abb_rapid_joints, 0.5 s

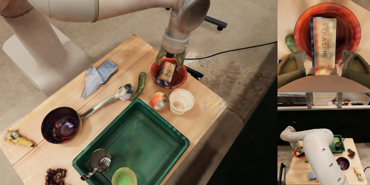R joints 34 54 37 60 -34 79 -43, 634 249 122, 4 -11 -99, 92 38 0, 107. Camera 833 -151 719, -31 34 -89, 74 67 0
MoveAbsJ [33.9,54.2,36.6,60.5,-33.8,79.1,-42.7], vmax, fine, tool0;
g_MoveTo 106.6;

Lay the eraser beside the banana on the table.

MoveAbsJ [33.9,55.0,36.5,60.5,-34.1,78.1,-42.7], vmax, fine, tool0;
g_MoveTo 106.8;
